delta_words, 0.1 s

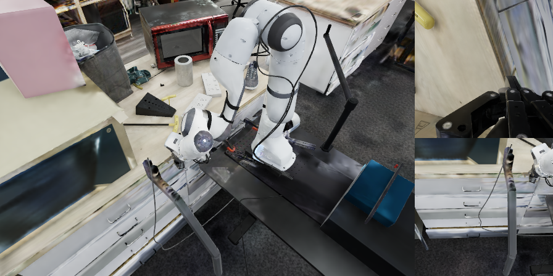R -156 890 656, -42 81 42, 28 55 -79, 0. Camera 921, 0 76 65, 100 0 0

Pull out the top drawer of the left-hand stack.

R left 38 down 44 near 54 tipaway 1 ccw 6 tipleft 7 open 30
